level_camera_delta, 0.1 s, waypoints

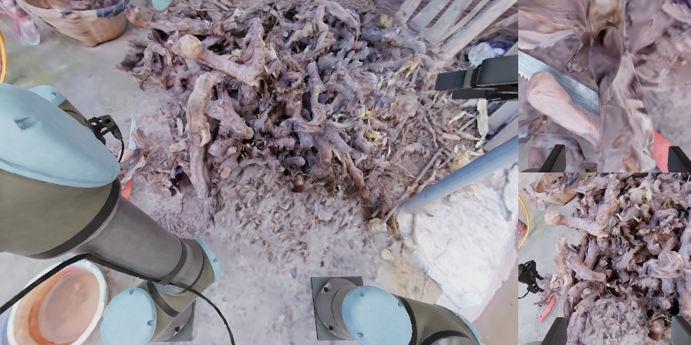R 281 222 256, -59 61 53, 81 49 33, 88. L -522 676 382, -4 100 2, 65 4 -76, 85. Camera 803, 1 89 45, 100 -1 0

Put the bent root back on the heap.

R500500500500500500500 L500500500499500500500
